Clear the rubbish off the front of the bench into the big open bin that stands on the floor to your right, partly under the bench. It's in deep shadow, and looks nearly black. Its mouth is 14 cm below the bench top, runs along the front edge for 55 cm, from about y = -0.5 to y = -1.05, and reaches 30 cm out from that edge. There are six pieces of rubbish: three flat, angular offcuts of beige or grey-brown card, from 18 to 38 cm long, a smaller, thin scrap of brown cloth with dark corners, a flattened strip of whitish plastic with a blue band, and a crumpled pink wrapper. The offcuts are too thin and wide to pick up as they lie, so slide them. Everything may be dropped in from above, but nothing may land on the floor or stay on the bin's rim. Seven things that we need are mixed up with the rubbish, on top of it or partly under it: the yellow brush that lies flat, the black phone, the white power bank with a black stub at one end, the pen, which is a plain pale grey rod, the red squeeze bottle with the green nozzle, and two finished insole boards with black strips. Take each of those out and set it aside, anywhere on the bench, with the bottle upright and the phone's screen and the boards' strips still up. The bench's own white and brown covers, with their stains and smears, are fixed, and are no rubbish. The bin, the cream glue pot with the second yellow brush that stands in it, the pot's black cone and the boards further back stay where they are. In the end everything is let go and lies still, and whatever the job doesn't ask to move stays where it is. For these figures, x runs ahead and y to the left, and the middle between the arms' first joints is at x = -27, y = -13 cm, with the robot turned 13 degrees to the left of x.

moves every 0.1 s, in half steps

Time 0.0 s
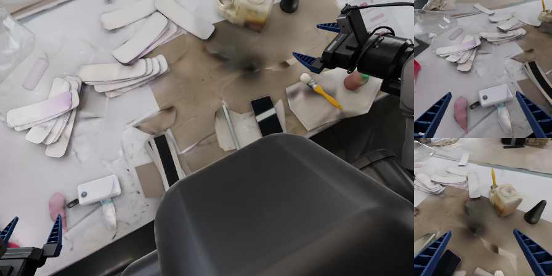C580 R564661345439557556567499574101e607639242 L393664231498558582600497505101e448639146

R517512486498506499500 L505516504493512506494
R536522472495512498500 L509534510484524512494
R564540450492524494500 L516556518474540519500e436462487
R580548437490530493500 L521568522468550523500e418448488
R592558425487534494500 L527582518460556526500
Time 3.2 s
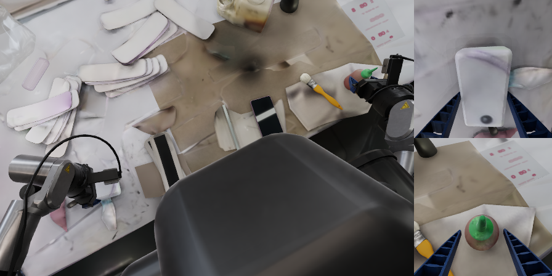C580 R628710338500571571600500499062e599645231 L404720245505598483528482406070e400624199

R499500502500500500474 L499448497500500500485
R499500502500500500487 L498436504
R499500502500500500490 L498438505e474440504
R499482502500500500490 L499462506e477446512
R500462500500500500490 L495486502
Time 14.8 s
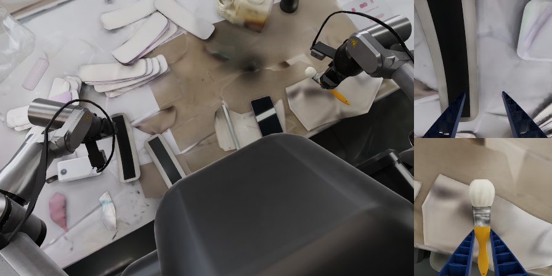C580 R598712332500600500568500573024e613619275 L410719292499600500403499474057e408616233

hold
hold
R490500522503482499490 L506484496500502500530
R481500546506462496490 L512468492500502500530
R463498582510438493490 L525470483500500500519
R451496605510420491490 L538482473
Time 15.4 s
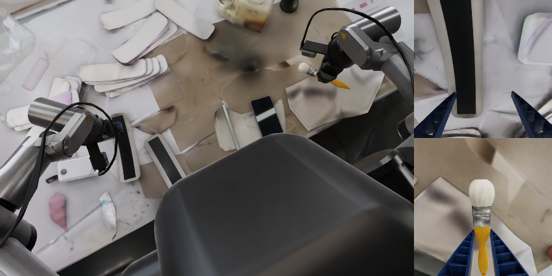C580 R594712343504600504537495593024e607620281 L414714289499600500403499474086e405613230

R441496618511414494490 L548496462
R442498621513414495490 L549504458
R461526583511444496490 L542508464498502499500
R475552546505474498490 L535508472
R490556513501490498490 L515504485
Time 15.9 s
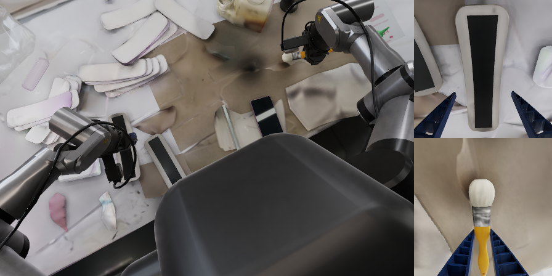C580 R585719363503599513485487598024e592625293 L425715281500600500403500475087e403613227

R493540506 L505502494
R499518502500500500516
R500506500500500500516
R499500502500500500513
hold
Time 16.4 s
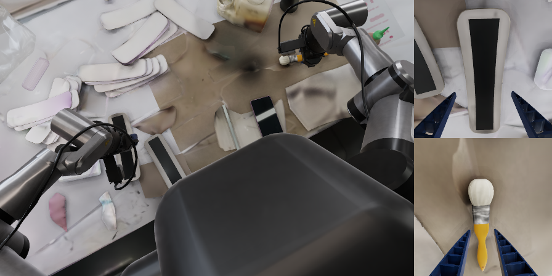C580 R584723364503599514484487598038e589627294 L425715280500600500403500475087e403613227

hold
hold
hold
R501474498502504501500 L497510507
R501450498501506503500 L495520515500502500500
R513450486499536506540 L498528510
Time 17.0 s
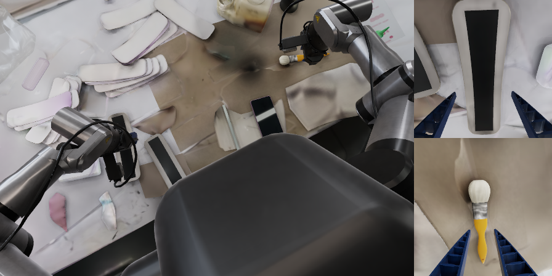C580 R584718364503599514487487598038e592625293 L424717282499600500403499476087e404614228

R518462473499566513540 L501532503
R521486463500576515540 L501532498
R524502460500580515530 L501530498
R523514458499580517518 L499518497
R522516461499580517506 L499510497
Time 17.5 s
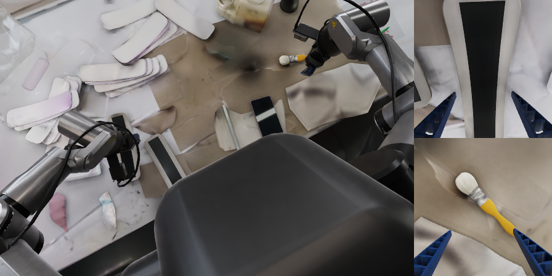C580 R588715354497599513561491578100e602625285 L424724282500600500403500476087e407618229

R522516461500578515500 L500506500
R519516462498572514500 L500506500
R515512472500552511500 L500506500
R511510481500538509500 L500506500
R506504492500518504500 L500504500
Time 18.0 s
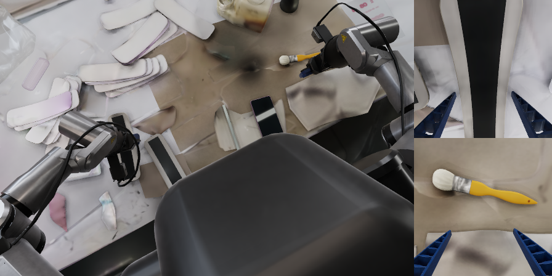C580 R591718348494599515592499540101e606627277 L424725282500600500403500476087e407618229

R503502497
hold
hold
R499514502 L500500500
R501528503 L500496500
R500532500 L500498500500500500470
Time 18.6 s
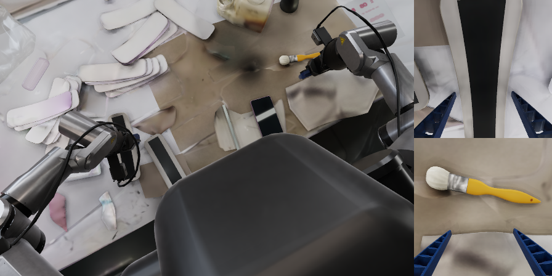C580 R592721347494599515592500538101e605628277 L424725282500600500403500476087e407618229

R500528500 L500498500500500500470
R499520502 L502498501500500500481
R500512500 L502498501500500500485
R504506491 L499472502500500500485
R510502478 L499446502500500500485
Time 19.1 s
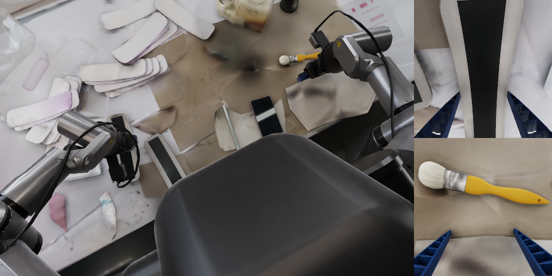C580 R592725346494599515592500539101e604630277 L424722281500600499403499476072e406617229

R520500474 L499434508
R526500476 L501438507
R533502475 L501462507
R538502473 L501486507
R541502472
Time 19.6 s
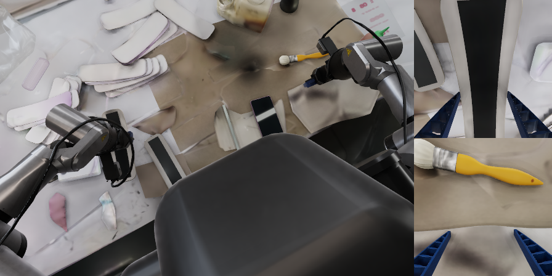C580 R598725341493599515592500539100e608629272 L424712282499600499403499476072e403611228

R542502470
R540502470
R540502470
R538502469
R540502470
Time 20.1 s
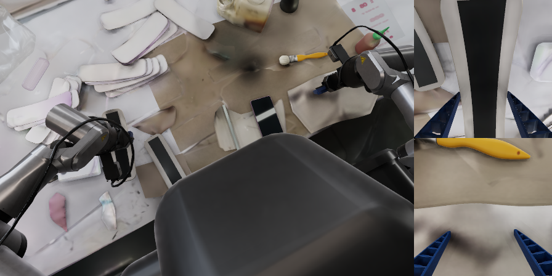C580 R606725335493599515592500539100e612627267 L424712282500600499403499476072e403611228

R540502470
R540502470
R538502469
R538502469
R540502470
